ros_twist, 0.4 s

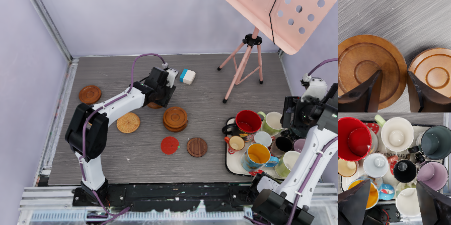R 193 -392 255, 63 -6 -77, -8 -100 1, 65. L 395 53 94, 56 -29 -77, -52 -86 -5, 36. Camera -172 10 951, 50 2 -86, -1 -100 -2

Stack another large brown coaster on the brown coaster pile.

right_twist: {linear: {x: 0.000, y: 0.000, z: 0.000}, angular: {x: 0.00, y: 0.00, z: 0.00}}
right_gripper: {position: 0.066}
left_twist: {linear: {x: -0.099, y: -0.107, z: -0.026}, angular: {x: 0.01, y: 0.02, z: -0.27}}
left_gripper: {position: 0.023}
